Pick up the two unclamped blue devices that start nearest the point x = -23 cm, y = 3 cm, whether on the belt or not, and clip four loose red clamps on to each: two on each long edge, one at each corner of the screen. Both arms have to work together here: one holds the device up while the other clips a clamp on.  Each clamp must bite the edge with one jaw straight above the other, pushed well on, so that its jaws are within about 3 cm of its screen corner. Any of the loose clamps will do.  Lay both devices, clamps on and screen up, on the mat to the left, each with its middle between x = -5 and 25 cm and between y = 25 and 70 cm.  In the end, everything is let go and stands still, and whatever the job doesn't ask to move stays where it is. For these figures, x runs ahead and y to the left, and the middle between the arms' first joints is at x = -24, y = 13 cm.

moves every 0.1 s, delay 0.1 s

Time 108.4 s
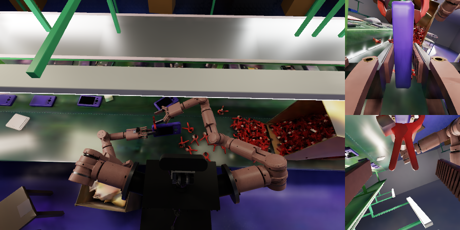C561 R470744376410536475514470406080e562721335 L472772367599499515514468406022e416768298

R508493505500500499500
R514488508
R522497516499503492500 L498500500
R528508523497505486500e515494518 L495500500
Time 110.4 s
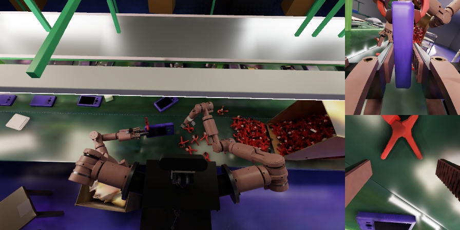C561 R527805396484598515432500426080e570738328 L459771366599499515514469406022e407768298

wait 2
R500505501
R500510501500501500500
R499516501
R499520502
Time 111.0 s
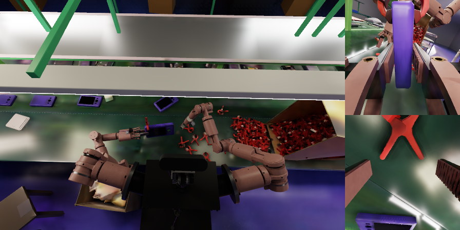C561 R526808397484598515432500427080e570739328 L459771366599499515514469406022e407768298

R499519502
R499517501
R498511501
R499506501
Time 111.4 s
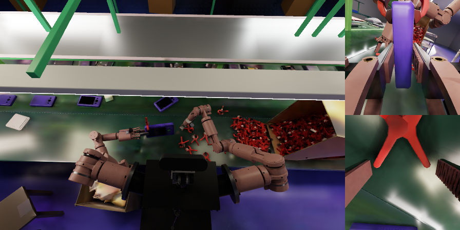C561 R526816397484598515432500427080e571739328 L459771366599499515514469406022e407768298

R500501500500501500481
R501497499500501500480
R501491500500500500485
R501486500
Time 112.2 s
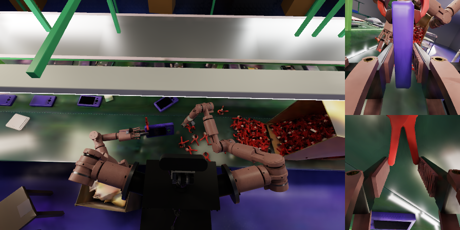C561 R523799396472595515435492424026e571739328 L459771366599499515514469406022e407768298

R480442492501490532475
R477438492502488536483
R477438492502489537483
R477438491503489538483e510508502
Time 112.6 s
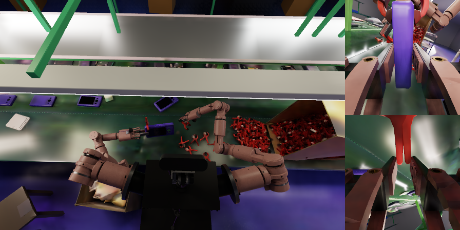C561 R512773392427568508461468414018e574743327 L459771366599499515514469406022e407768298

R477437490504490539490e506507500
R478437490504491538490
R477437490504493538490
R477438490504493538490
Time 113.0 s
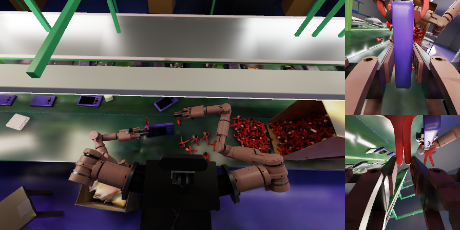C561 R502745388401516499495463407018e574744327 L459771366599499515514469406022e408768298

R481455490503495531490 L508501501
R486470490502497524490 L515501502
R492488492501498514490 L524500504
R497502495500499505490e506506499 L530500505
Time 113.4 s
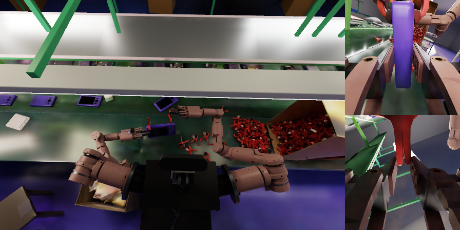C561 R496732384402480492514469406018e572743327 L465772366599500515514468406022e411768298

R500504498e507507499 L522499503
R501502499 L512499502
L505500501
hold
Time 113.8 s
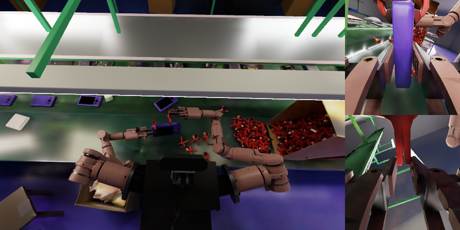C561 R496733383402479493514469406018e573745326 L471772367599499514513468406022e416768298

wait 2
R501502500
R501504499499500499490
R503508498498499497490
R504512497497499497490
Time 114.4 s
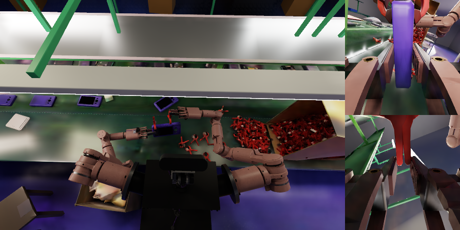C561 R497734384402481493513468406018e574745326 L471772367599499514513468406022e416768298

R503516496
R501518495499500499490
R501515495
R501512496e508508497
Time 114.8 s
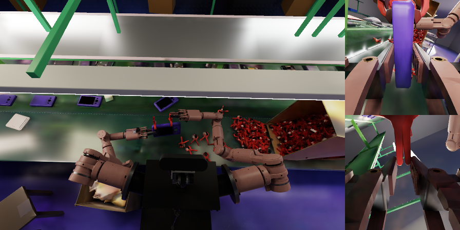C561 R498740382402482493513465407018e575747324 L471772367599499514513468406022e416768298

R500507498e508506498
R500504499
hold
hold
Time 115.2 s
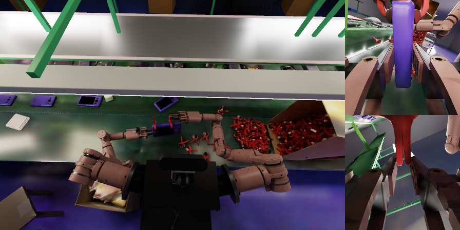C561 R498743381402483492513465407018e577749323 L471772367599499514513468406022e416768298

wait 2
R500500500500500500540
R500500500500500500540
R500500500500500500540
R500500500500500500537
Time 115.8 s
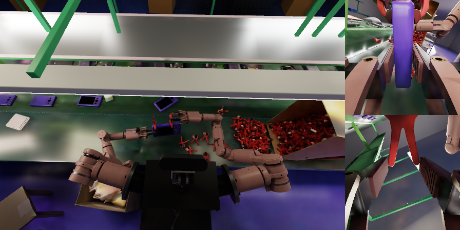C561 R498743381402483492513465407057e577749323 L471772367599499514513468406022e416768298

R500500500500500500524
R500500500500500500514
hold
hold
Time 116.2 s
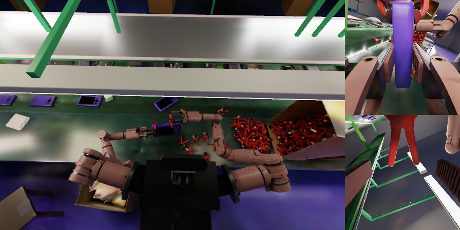C561 R498743381402483492513465407080e577749324 L471772367599499514513468406022e416768298

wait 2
R502500500
R503499500
R509496503
R515494505
R515496502502499498500 L500500500499500500490
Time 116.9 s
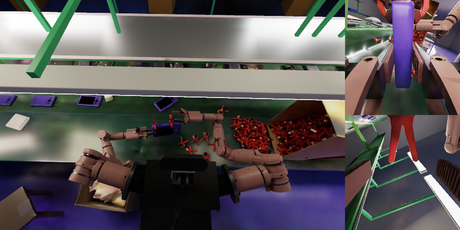C561 R501741382402483492513465407080e578749324 L471772367599499514513468406022e416768298

R512497499505499497500 L500500501497500499490
R503508483516496491500 L499500502488500498490
R496520467525492484500 L498500503479500497490
R497530456535487479500 L498500504472500495490
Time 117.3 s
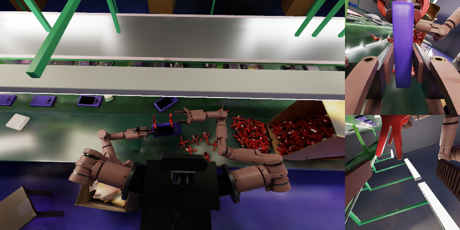C561 R503744375401499484516484403080e581751324 L471772368599499514512452413022e416768299

R499538449543484476500 L498500505466500494490
R507543452544480477500 L498500506465500494490
R514544456544478478500 L497499506465500494490
R522546465544475480500 L497499505465500494490
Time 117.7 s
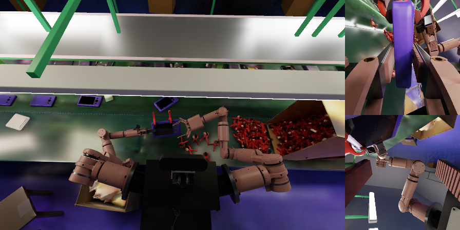C561 R505762354416548474546534418080e586754323 L470772370599499515507413451022e416767301

R527546470543472481500 L497500505465500494490
R532546477541471481500 L498500505471500495490e496500502
R535544482540468482500 L498500504476499496490e496500501
R538543487537465484500 L499500502486500497490
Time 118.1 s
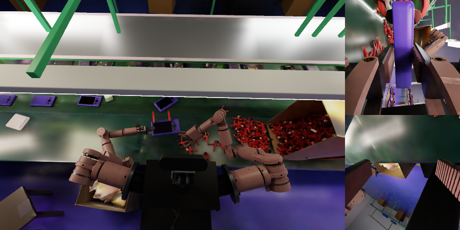C561 R517782343447583485584550477080e597756324 L469772372599500515500400495022e415767303

R540541490536463485500 L499500501494500499490
R541538493534461485500
R541536494532460486500
R535529495527464488500
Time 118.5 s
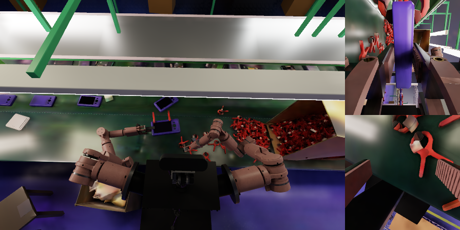C561 R534798339470595508584522549080e610756327 L469772372599500515499400501022e414767303

R531524494522468490500e528499500
R519514497513480494500e518500498
R510507497505491497500
R503502499502497499500
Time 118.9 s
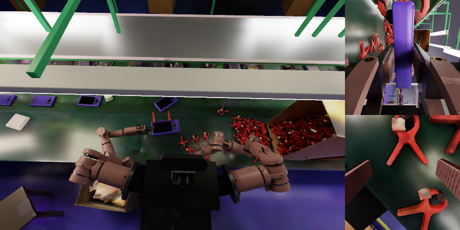C561 R543805337476595520566501575080e619755327 L469772372599500515499400501022e414767303

hold
hold
hold
R500504501
R499509502
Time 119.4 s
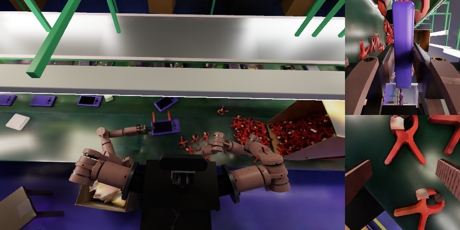C561 R543806337476595521565500576080e620755327 L469772372599500515499400501022e414767303

R499515503
R498519503
R498518503
R499515502
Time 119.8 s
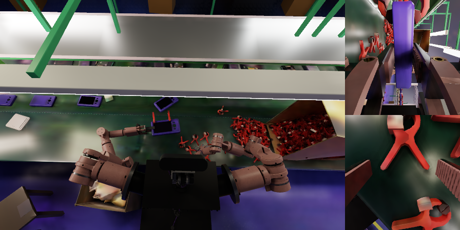C561 R542812339476595521565500576080e621756325 L469772372599500515499400501022e414767303

R499510501
R499506501
R500500500500500500481
R501497499500500500481
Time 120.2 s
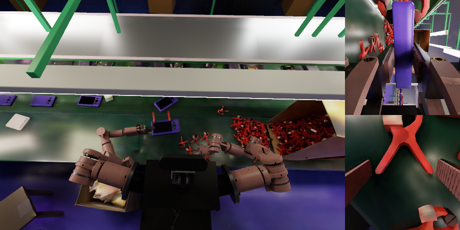C561 R541815340476595521565500576076e622757325 L469772372599500515499400501022e414767303

R501491499500500500485
R501486500
R495478496498498502460
R490472492495497503460
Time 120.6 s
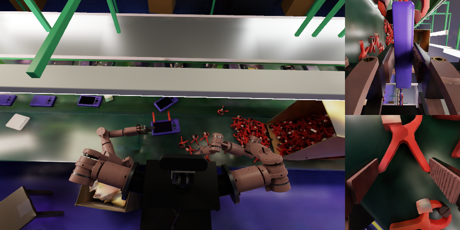C561 R541810338475595519564501577058e621756326 L469772372599500515499400501022e414767303

R476472480488493508460
R463475469483490513461
R457475464479490518475e496508489
R452474461476490521483e495512482
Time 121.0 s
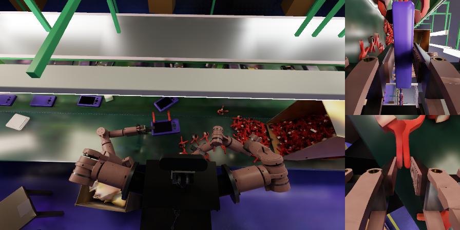C561 R527798326457590492550531581018e618756326 L469772372599500515499400501022e414767303

R451471464476495523483
R450467468476498524483
R449463476476503526490
R447460483475508528490
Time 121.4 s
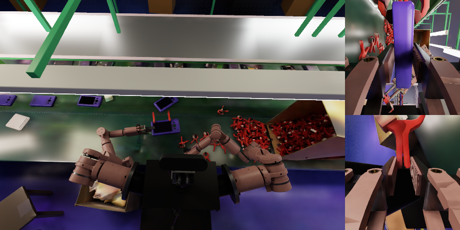C561 R505783313428560464526571565018e614762314 L469772372599500515499400501022e414767303

R448463496474517528490
R448466507473524528490
R455480520473531523490
R461492530472536518490
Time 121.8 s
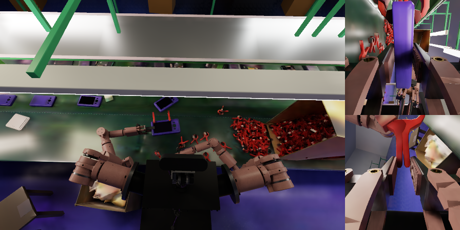C561 R483770317403512481506596529018e606767288 L469772372599500515499400501022e414767303

R472502532477531511490e462485426
R481509532481525505490e463481449
R489506526489515502490
R494503515495506501490
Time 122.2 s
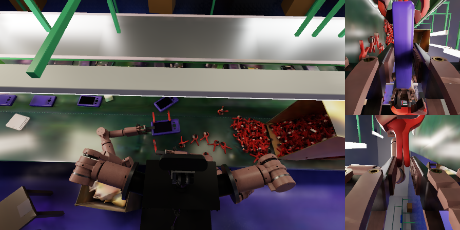C561 R474772330401501516501600502018e594764265 L469772372599500515499400501022e414767303

R498501508
hold
hold
hold
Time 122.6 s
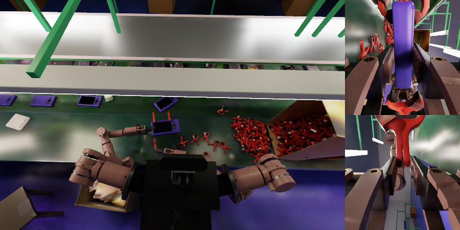C561 R474772332402500518500600500018e592763264 L469772372599500515499400501022e414767303

R500500502499501500490
R500499503498502500490
R499499507498503499490
R499498511497503499490
R498499515498502500490
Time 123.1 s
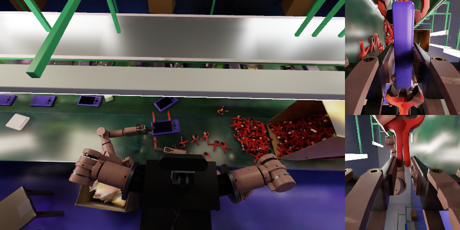C561 R474772335402501522501600497018e591762265 L469772372599500515499400501022e414767303

R497499518
R498500515e502505516
R498499512e504505514
R499500506
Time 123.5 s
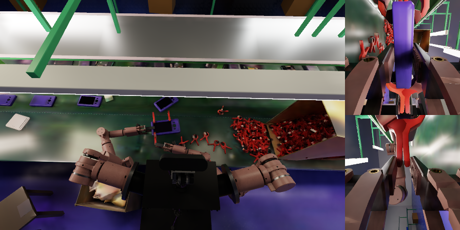C561 R473771342403501523501600497018e590763269 L469772372599500515499400501022e414767303

R499500503
hold
hold
hold
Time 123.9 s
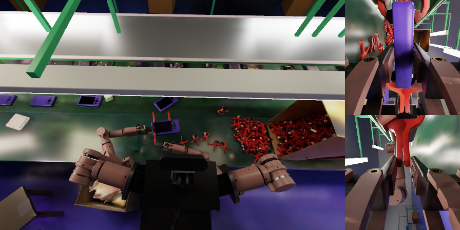C561 R473772343403501523501600497018e591764270 L469772372599500515499400501022e414767303

hold
R500500500499500500540
R500500500499501500540
R500500500500500500540
R500500500500500500537
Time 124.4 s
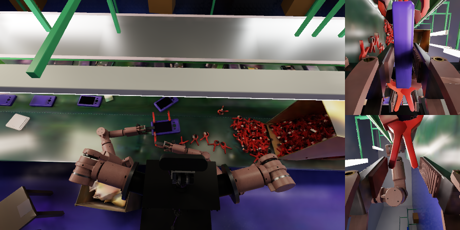C561 R473772343403501523501600496057e591764270 L469772372599500515499400501022e414767303

R500500501500500500524
R500500500500500500514
hold
hold
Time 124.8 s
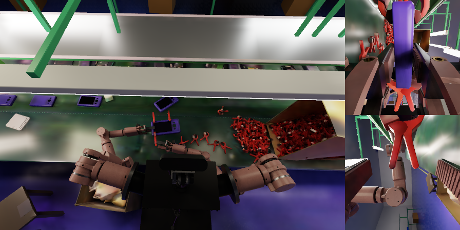C561 R473771343403501523501600496080e591764270 L469772372599500515499400501022e414767303

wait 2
R501500499
R503500498
R510499492
R517499486500498500500
R523499472500489499500
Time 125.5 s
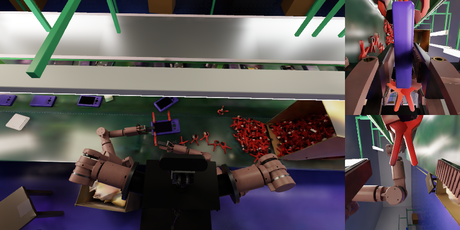C561 R477771340403502522501600497080e596765271 L469772372599500515499400501022e414767303

R528497462501480499500
R533503455502471494500
R537508452503464489500
R544519458504466482500
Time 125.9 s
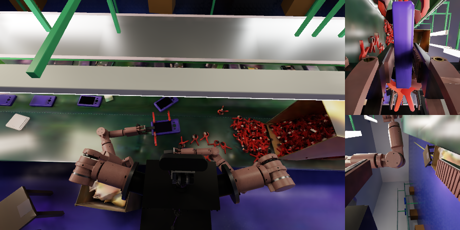C561 R489771320402509480510600499080e610768284 L469772372599500515499400501022e414767303

R550527465504471476500
R554532475505478471500
R556535485507483469500
R558535494509489468500
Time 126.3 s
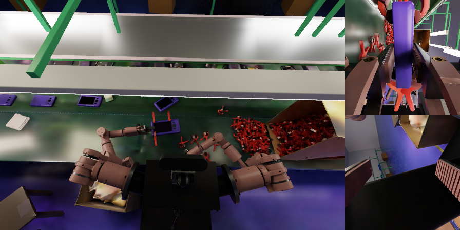C561 R511784307427547450547587512080e620765309 L469772372599500515499400501022e414767303

R560535502511494466500
R561532510513499467500e502487527
R560528516515503468500e497489521
R559523521517508469500
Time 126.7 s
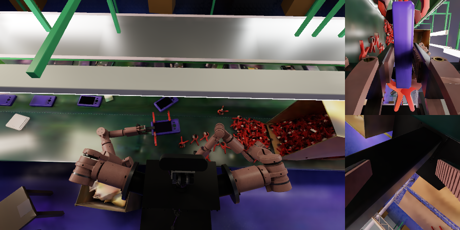C561 R538799309462583460584550523080e622759322 L469772372599500515499400501022e414767303

R560519526519511470500
R553513525518512475500
R545508523516512479500
R528505514511508487500
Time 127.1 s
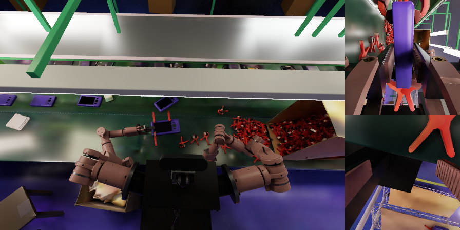C561 R562805319495599486599507513080e621755328 L469772372599500515499400501022e414767303

R513502507506503494500
R506500503502501498500
hold
hold
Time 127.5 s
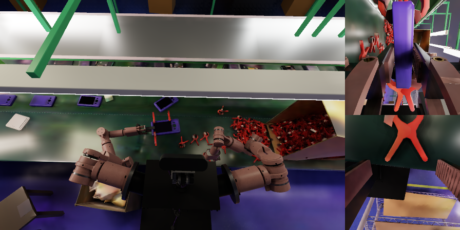C561 R565806321500600492599501510080e620755328 L469772372599500515499400501022e414767303

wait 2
R501505499
R501509499
R502515499
R503519499
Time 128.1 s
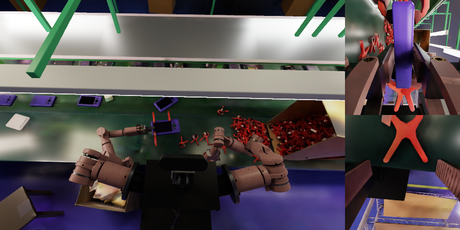C561 R565809321500600492600501510080e622755327 L469772372599500515499400501022e414767303

R503518498
R502515498
R501510498
R501506499
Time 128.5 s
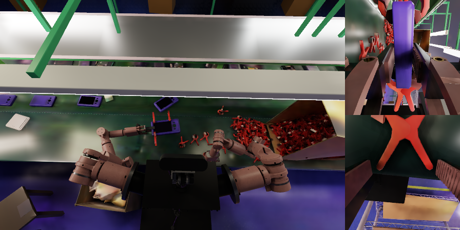C561 R566815320500600492600501510080e625756325 L469772372599500515499400501022e414767303

R501501500500501500481
R500497500500501500481
R500491500500500500485
R500486500500500500495
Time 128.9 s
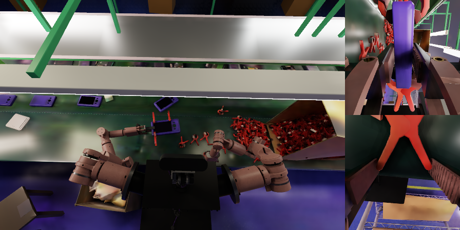C561 R566815320500600492600500510066e624756325 L469772372599500515499400501022e414767303

R494477498497497502460
R489470495494495504460
R474468488487489513460
R460468481480483520460
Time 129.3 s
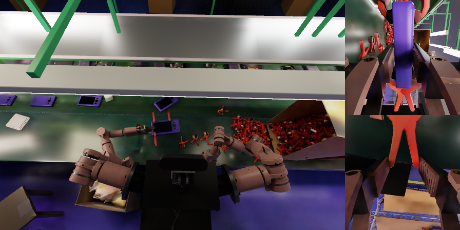C561 R562805317495599484598508516034e621755328 L469772372599500515499400501022e414767303

R452467480477484526474
R445466480476486531483
R444466487478491535483
R443464494480497538483
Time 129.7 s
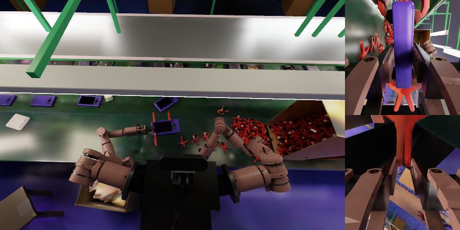C561 R538788309459574446574561528018e620757325 L469772372599500515499400501022e414767303

R444466505484505539490e494522463
R443468514487512539490e488523455
R447475527491521537490
R452481538494527535490
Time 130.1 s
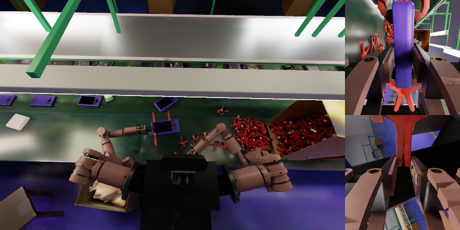C561 R513775316419528448528596508018e616765310 L469772372599500515499400501022e414767303

R464491542496526525490
R474497543497523517490
R485498532499514509490
R494500518499506503490
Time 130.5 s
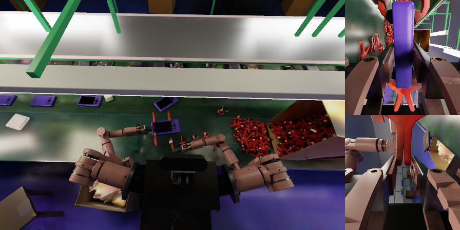C561 R502773333403501477501600501018e610769295 L469772372599500515499400501022e414767303

R498500509
R499500502
hold
hold
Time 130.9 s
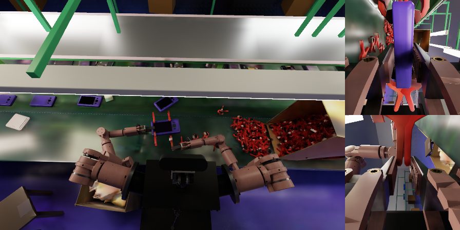C561 R501772335402500478500600500018e608769294 L469772372599500515499400501022e414767303

hold
R500500502
R500500504501502500490
R499499508502503500490
R499499511502503501490
R498500516
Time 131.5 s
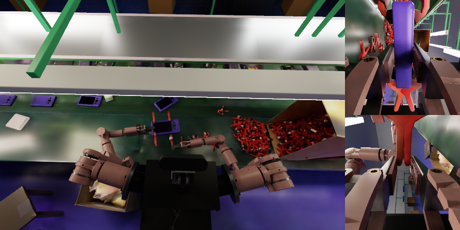C561 R501772338402500482500600503018e608769295 L469772372599500515499400501022e414767303

R497500518501501500490
R497499516
R498499512
R499500507
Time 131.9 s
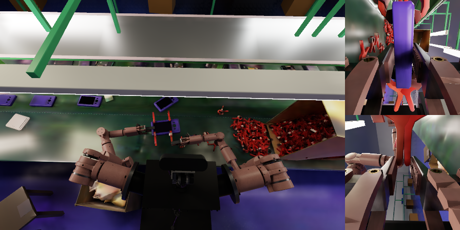C561 R500772345401501483500600504018e607768299 L469772372599500515499400501022e414767303

R500500503
hold
hold
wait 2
R500500500500500500540
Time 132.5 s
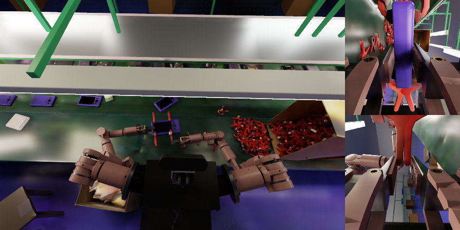C561 R500772346401501483500600504018e606768301 L469772372599500515499400501022e414767303

R500500500500500500540
R500500500500500500540
R500500500500500500537
R500500500500500500524
